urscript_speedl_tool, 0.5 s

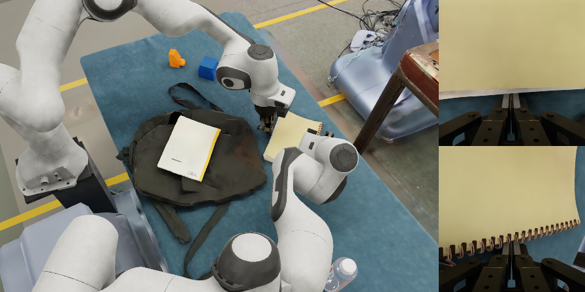R 326 1025 650, 8 81 58, 36 -57 74, 2. L 169 1024 730, 18 98 -9, -44 0 -90, 1. Camera 1048, 0 84 54, 100 0 0

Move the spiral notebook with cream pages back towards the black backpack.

speedl(in_tool([-0.001, 0.014, -0.016, 0.00, 0.00, 0.00]), a=5) # right
rq_move(255) # right
speedl(in_tool([0.010, -0.002, -0.019, 0.00, 0.00, 0.00]), a=5) # left
rq_move(255) # left
